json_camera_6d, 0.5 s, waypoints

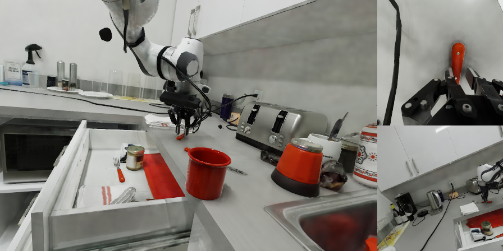R -26 28 752, -11 91 40, -93 -24 27, 28. Camera 222, 16 -96 -23
{"arm": {"position": [-0.026, 0.028, 0.752], "rotation": [-0.339, 0.347, -0.874, -0.934, -0.236, 0.268], "gripper": 0.028}}

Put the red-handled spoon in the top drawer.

{"arm": {"position": [-0.020, 0.032, 0.761], "rotation": [-0.322, 0.364, -0.874, -0.942, -0.217, 0.256], "gripper": 0.011}}
